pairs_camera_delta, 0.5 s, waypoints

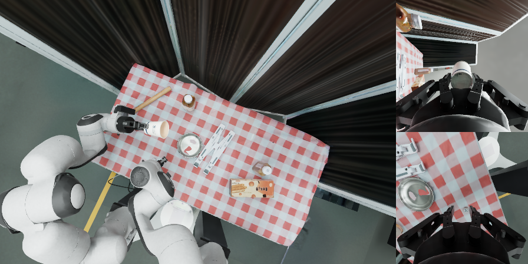R -199 167 1035, 0 4 100, -77 63 -3, 42. L -203 -21 876, 91 9 -41, -40 -11 -91, 55. Camera 1143, 0 -5 -100

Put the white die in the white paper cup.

R: position x=-36 y=-16 z=+43 rotation rx=-0.2 ry=+0.3 rz=+0.2 grip=-1 | L: position x=+0 y=+0 z=+0
